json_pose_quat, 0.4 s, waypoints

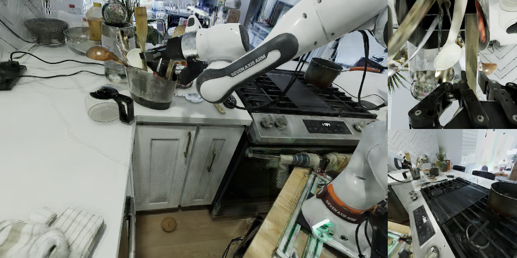R 754 202 212, 89 25 -39, -27 96 0, 22. Camera 214 620 451, 43 -65 -63, -74 -65 16
{"arm": {"position": [0.754, 0.202, 0.212], "rotation": [0.548, -0.115, 0.825, 0.073], "gripper": 0.022}}

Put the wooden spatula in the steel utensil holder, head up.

{"arm": {"position": [0.761, 0.203, 0.192], "rotation": [0.554, -0.109, 0.822, 0.071], "gripper": 0.000}}
